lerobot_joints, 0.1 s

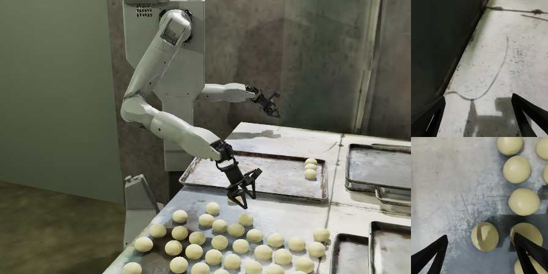R joints 33 -30 -36 87 -39 -44 6, 286 -738 94, 48 -26 -84, -50 -87 -1, 87. L joints -6 10 0 -97 0 40 1, 592 290 132, 77 6 -63, -4 -99 -14, 89. Torso joints -100. Base. Camera 72 -2170 881, 3 94 -34, 100 -3 0
{"right_j1.pos": 32.9, "right_j2.pos": -29.8, "right_j3.pos": -36.5, "right_j4.pos": 87.2, "right_j5.pos": -38.5, "right_j6.pos": -43.7, "right_j7.pos": 5.6, "right_grip.pos": 97, "left_j1.pos": -6.2, "left_j2.pos": 9.6, "left_j3.pos": -0.4, "left_j4.pos": -96.6, "left_j5.pos": 0.5, "left_j6.pos": 40.0, "left_j7.pos": 0.9, "left_grip.pos": 99, "t1.pos": -100.0, "forward.pos": 0.0, "left.pos": 0.0, "turn_left.pos": 0.0}

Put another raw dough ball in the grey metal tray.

{"right_j1.pos": 34.4, "right_j2.pos": -31.6, "right_j3.pos": -35.2, "right_j4.pos": 85.5, "right_j5.pos": -40.3, "right_j6.pos": -41.8, "right_j7.pos": 5.4, "right_grip.pos": 98, "left_j1.pos": -6.2, "left_j2.pos": 9.6, "left_j3.pos": -0.4, "left_j4.pos": -96.6, "left_j5.pos": 0.5, "left_j6.pos": 40.0, "left_j7.pos": 0.9, "left_grip.pos": 99, "t1.pos": -100.0, "forward.pos": 0.0, "left.pos": 0.0, "turn_left.pos": 0.0}
